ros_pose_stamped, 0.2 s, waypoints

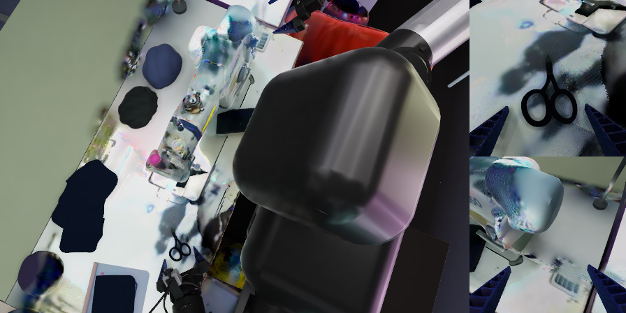R 246 -520 198, 71 38 -60, 49 -87 2, 103. L 234 292 10, 58 -54 -60, -69 -73 -1, 103. Camera 133 57 899, 7 -16 -98, -92 -39 0
right_pose: {position: {x: 0.2463, y: -0.5200, z: 0.1985}, orientation: {x: -0.863, y: -0.229, z: -0.437, w: 0.106}}
right_gripper: {position: 0.1034}
left_pose: {position: {x: 0.2337, y: 0.2921, z: 0.0102}, orientation: {x: 0.832, y: -0.331, z: 0.415, w: 0.162}}
left_gripper: {position: 0.1034}

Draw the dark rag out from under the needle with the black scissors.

left_pose: {position: {x: 0.2326, y: 0.2910, z: 0.0073}, orientation: {x: 0.832, y: -0.330, z: 0.415, w: 0.163}}
